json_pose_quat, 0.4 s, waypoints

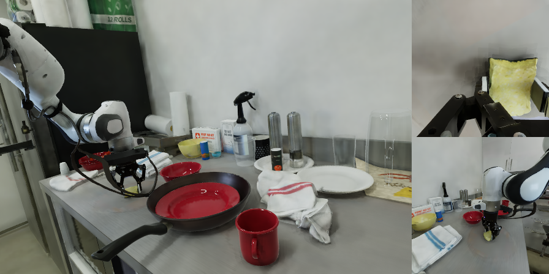R 578 216 14, 0 0 -100, -88 48 0, 47. Camera 205 -622 373, 67 71 -21, 70 -70 -14
{"arm": {"position": [0.578, 0.216, 0.014], "rotation": [0.002, 0.511, -0.860, -0.002], "gripper": 0.047}}

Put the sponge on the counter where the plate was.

{"arm": {"position": [0.578, 0.216, 0.016], "rotation": [0.001, 0.512, -0.859, 0.001], "gripper": 0.085}}
